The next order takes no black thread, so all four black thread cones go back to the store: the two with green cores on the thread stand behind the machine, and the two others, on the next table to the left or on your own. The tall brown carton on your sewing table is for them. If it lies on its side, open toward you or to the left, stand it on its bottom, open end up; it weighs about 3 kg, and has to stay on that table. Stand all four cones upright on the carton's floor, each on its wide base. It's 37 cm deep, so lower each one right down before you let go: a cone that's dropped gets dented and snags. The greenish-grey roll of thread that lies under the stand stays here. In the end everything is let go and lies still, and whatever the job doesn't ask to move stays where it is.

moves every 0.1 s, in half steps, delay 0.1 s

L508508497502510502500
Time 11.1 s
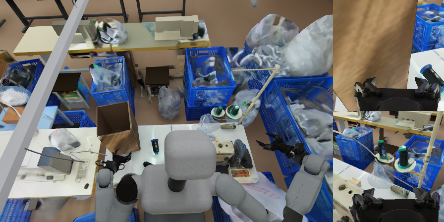C558 R643766364458556571585497552090e625747236 L420805360519558579597501476089e422764214

L515518493502520504500
L519532486499528508500
L523536484501534508500e441460507
L526540482501536508500e441464513
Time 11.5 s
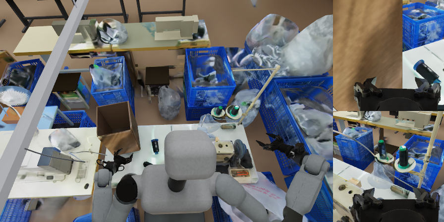C558 R643766364458556571585497552090e625747236 L424808358530557577591506460089e416760215

L524542480501536510500
L524540482501536508500
L524540482501536508500
L524540482501536510500
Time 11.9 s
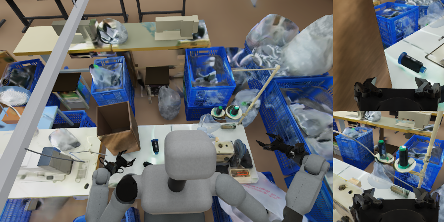C558 R643766364458556571585497552090e625747236 L430816355546558567576513437089e405755219

L525536484501536508500
L525536486503536508500
L523538486503538510500
L523536484501538508500
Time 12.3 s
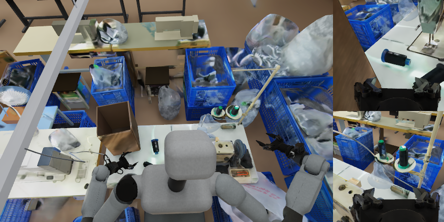C558 R643766364458556571585497552090e625747236 L436823351559560554555520419089e395753226

L523532486501536508500
L521532488501536510500
L521530488503536510500
L519526488503536510500
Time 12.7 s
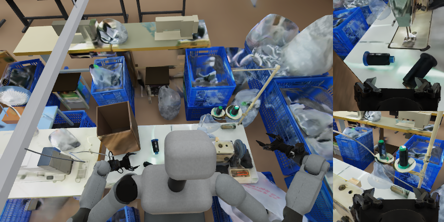C558 R643766364458556571585497552090e625747236 L441830348567564538529524407089e386752237

L519526488501536510500
L517522491501536512500
L515520489501536512500
L508512495499522506500
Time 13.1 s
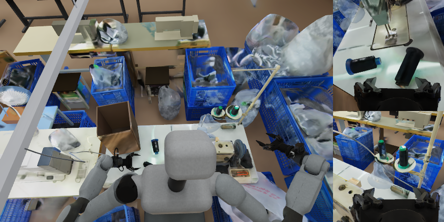C558 R643766364458556571585497552090e625747236 L445835345570570518498527404089e378751250

L506510497499520506500
L507512493501524508500
L506510497501522508500
L506510495499522506500
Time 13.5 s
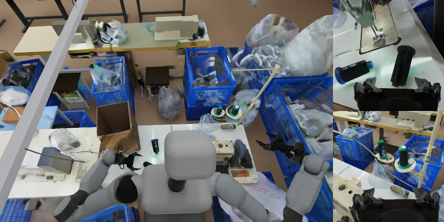C558 R643766364458556571585497552090e625747236 L447837344568572509484526405089e374750258

L504506496499522508500
L504508498501522510500
L504504500502514504500
L504502498500514504500
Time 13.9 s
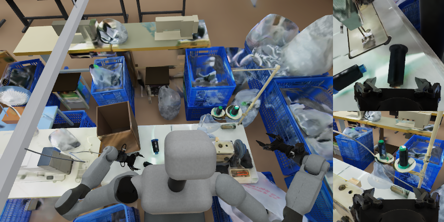C558 R643766364458556571585497552090e625747236 L448838343565576498468525409089e372751265

L502506496499518508500
L504502502502512504500
L504498502
hold
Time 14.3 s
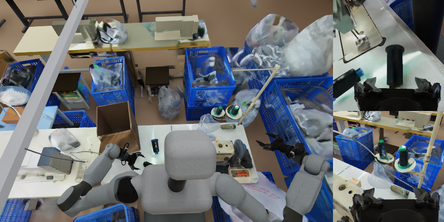C558 R643766364458556571585497552090e625747236 L448839343562578493460524411089e373753268

hold
L510514499
L522528498
L531534495500500500494
L530532497500500500494
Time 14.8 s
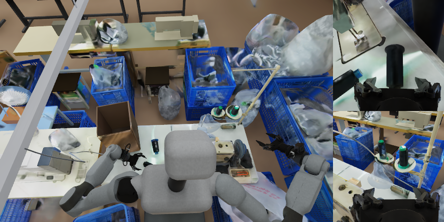C558 R643766364458556571585497552090e625747236 L451843342562578493460524412089e375757268

L530532499500500500493
L528534498
L528532498500500500495
L528530498
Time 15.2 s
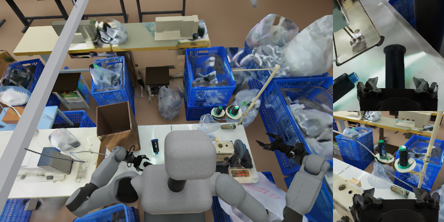C558 R643766364458556571585497552090e625747236 L457850341561579493459524412081e378764268

L516516499500500498460
L504504500500500498460
L498500504500500500460
L500500502500500500460
